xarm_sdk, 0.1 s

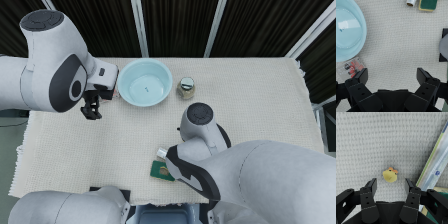R 276 -57 72, 0 -1 -100, -100 0 0, 51. L 325 252 287, -4 1 -100, -100 2 4, 85. Camera 97 15 855, 36 3 -93, 9 -100 0
right.set_servo_cartesian([275.5, -57.4, 72.1, 179.9, -0.6, -89.8])
right.set_gripper_position(509)
left.set_servo_cartesian([324.8, 252.1, 286.9, 177.6, 0.4, -91.1])
left.set_gripper_position(850)

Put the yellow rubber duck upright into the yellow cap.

right.set_servo_cartesian([276.5, -57.5, 70.3, 180.0, -0.6, -89.8])
right.set_gripper_position(510)
